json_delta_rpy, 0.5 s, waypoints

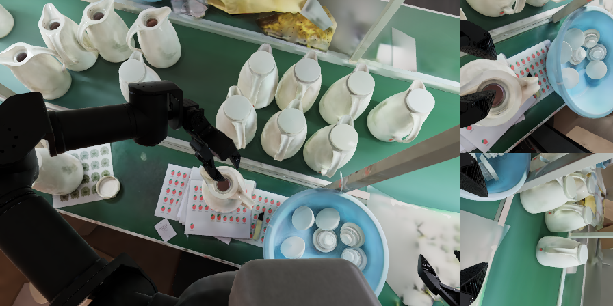R 260 -448 235, 75 31 -59, 36 -93 -4, 92. L 325 136 209, -30 -50 -81, -86 51 0, 45. Camera 175 95 1035, 24 7 -97, 26 -97 0

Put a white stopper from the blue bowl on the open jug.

{"left": {"position": {"x": -6.8, "y": 70.9, "z": 55.5}, "rotation": {"roll": 8.4, "pitch": 0.2, "yaw": 19.6}, "grip": 0.82}}
